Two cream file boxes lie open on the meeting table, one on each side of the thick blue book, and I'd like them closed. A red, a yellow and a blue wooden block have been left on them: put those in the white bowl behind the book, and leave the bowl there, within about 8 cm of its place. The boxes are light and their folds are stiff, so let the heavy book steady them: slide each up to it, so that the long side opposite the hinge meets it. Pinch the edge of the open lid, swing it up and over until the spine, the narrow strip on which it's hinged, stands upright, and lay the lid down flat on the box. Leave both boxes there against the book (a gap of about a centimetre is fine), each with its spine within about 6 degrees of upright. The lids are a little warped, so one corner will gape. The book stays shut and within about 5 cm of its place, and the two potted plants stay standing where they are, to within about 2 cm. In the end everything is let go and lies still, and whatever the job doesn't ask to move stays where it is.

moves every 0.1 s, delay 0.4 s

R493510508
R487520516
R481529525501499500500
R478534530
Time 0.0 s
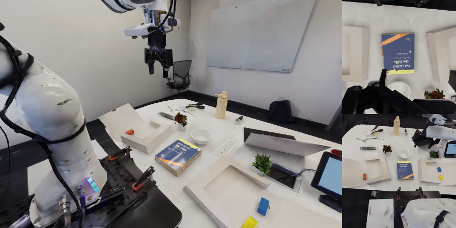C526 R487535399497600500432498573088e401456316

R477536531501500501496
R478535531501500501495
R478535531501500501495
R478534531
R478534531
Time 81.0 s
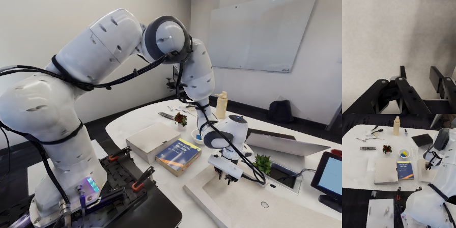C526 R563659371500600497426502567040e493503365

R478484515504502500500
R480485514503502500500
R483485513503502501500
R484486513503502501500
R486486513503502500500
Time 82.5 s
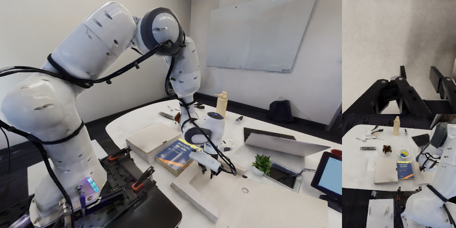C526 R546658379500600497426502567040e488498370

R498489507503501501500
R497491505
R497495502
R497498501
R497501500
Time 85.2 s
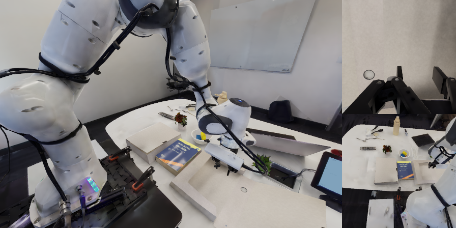C526 R559636365500600504427497569049e485484356

R546506458501500495500
R547507457501500495507
R547507457501500495500
R547507457501501496507
R547508457501501496500
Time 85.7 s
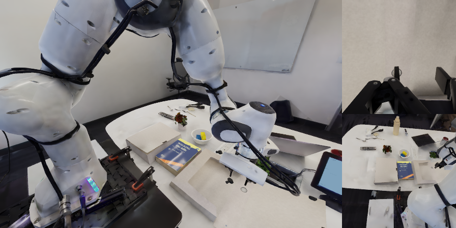C526 R570633351503600508427497568058e488485346

R547508457501501495507
R548508457500500495500
R547509456501501495507
R547508456501501495500
R547509455501501495506
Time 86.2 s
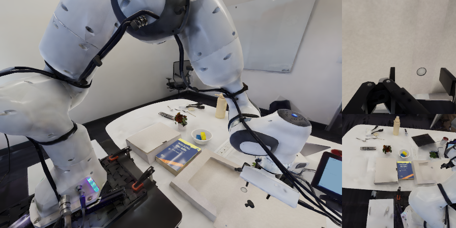C526 R582632337506599512427497568067e492490337

R547510456500501496500
R538511466500501496500
R536514470499500497500
R533515474498500497500
R532515475498500497500
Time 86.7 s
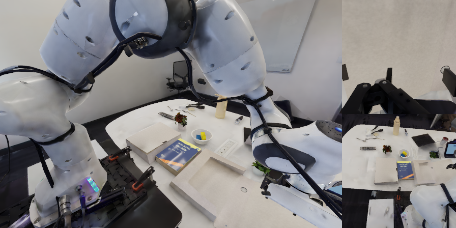C526 R594631324510598515427497568076e495497329

R527514477498501498500
R525513478497501498500
R523513479497501498500
R521512479497500498500
R520513480496500498500
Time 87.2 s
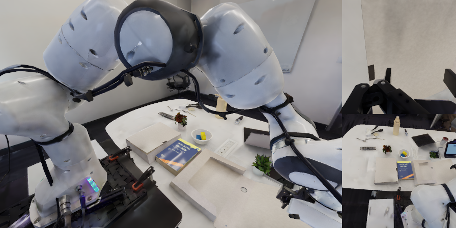C526 R602632316512598517427496568077e498504325

R518512480496500498500
R517512480496500499500
R517512480496500499500
R515512481496500499500
R513512482495500499500
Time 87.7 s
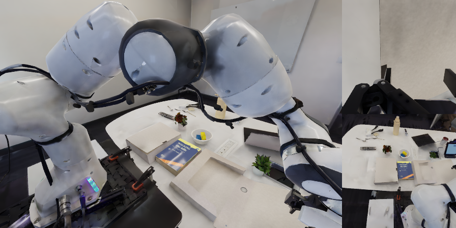C526 R607633313512597519427496569077e499509323

R511512484495500499500
R510511486495500499500
R509510486495500499500
R508510486495500499500
R507509488496501499500
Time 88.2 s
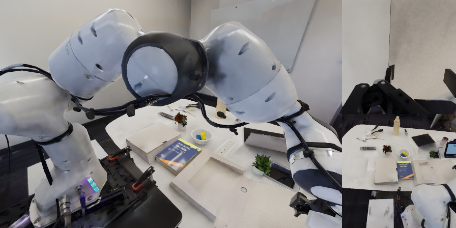C526 R609633311512597519427495569077e500513322

R506506491497502499500
R505503495498502499500
R504500498
R502498499
R501498500
